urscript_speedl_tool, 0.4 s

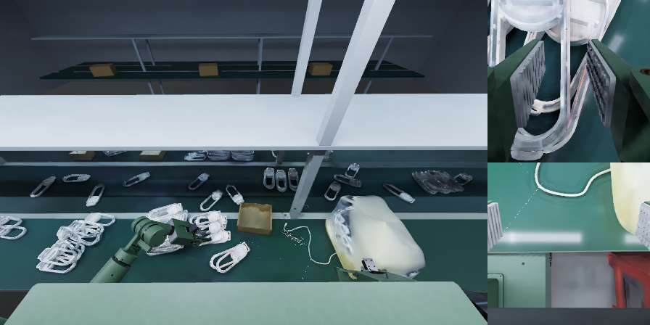R 370 686 169, 0 91 42, 100 0 0, 85. L -199 825 349, 42 87 26, 52 0 -86, 30. Base. Camera 888, 0 68 73, 100 1 0

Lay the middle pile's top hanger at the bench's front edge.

speedl(in_tool([0.000, 0.000, 0.000, 0.00, 0.00, 0.00]), a=5) # right
rq_move(0) # right
speedl(in_tool([-0.002, 0.000, 0.010, 0.00, 0.00, 0.00]), a=5) # left
rq_move(166) # left
set_base([0.000, 0.000, 0.000])
